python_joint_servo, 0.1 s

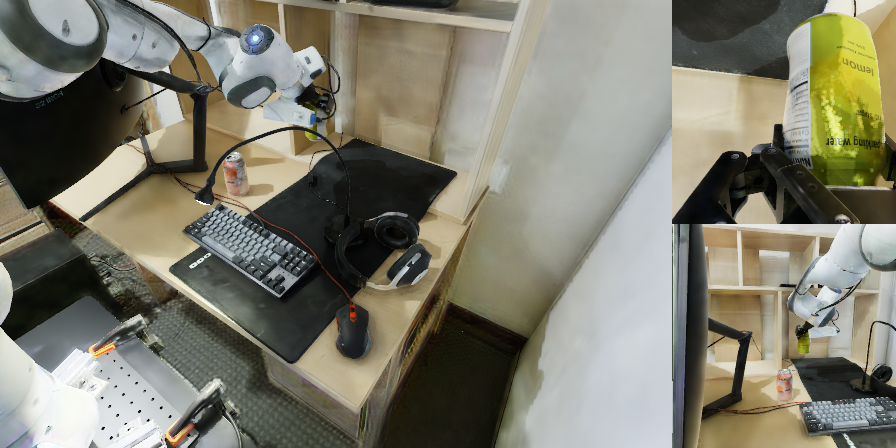R joints 34 53 -29 -78 66 167 -45, 874 148 221, 72 12 -68, -16 99 0, 64. Camera 94 -466 628, 62 44 -65, 58 -82 0
arm.servo_j([0.599, 0.917, -0.508, -1.362, 1.151, 2.920, -0.794])
arm.gripper.move(0.064)

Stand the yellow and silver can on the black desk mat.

arm.servo_j([0.547, 1.112, -0.591, -1.200, 1.120, 2.953, -0.575])
arm.gripper.move(0.063)
